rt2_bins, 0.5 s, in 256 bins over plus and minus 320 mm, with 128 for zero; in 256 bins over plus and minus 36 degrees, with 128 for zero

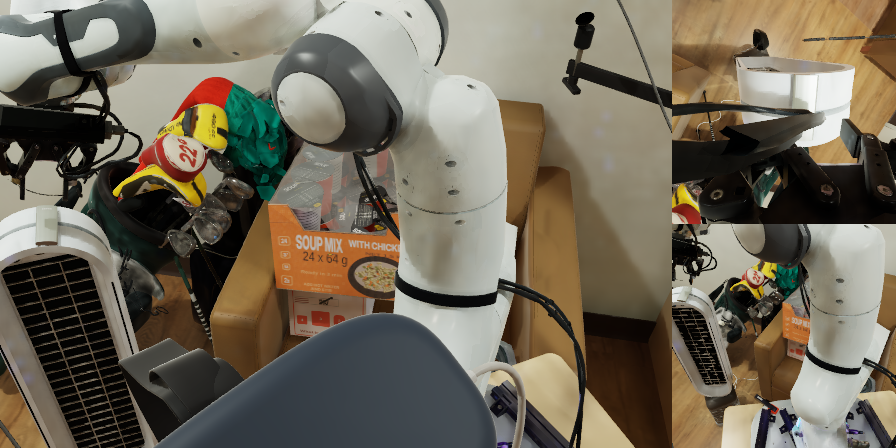R 471 437 421, 0 29 -96, 6 96 29, 54. Camera -429 326 1045, 70 -28 -66, -38 -93 0

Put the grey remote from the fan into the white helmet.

0 127 131 112 131 126 130 101
